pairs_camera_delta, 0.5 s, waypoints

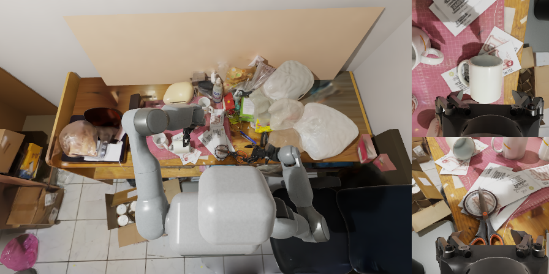R 227 99 1267, -62 5 78, 35 -87 33, 81. L -131 18 1239, -24 45 86, 4 89 -45, 88. Camera 1320, -2 -35 -94

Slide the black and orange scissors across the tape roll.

R: position x=+12 y=+3 z=-7 rotation rx=-0.4 ry=+1.0 rz=-0.9 grip=+8 | L: position x=+0 y=+0 z=+0 rotation rx=-0.1 ry=+0.0 rz=-0.1 grip=+1
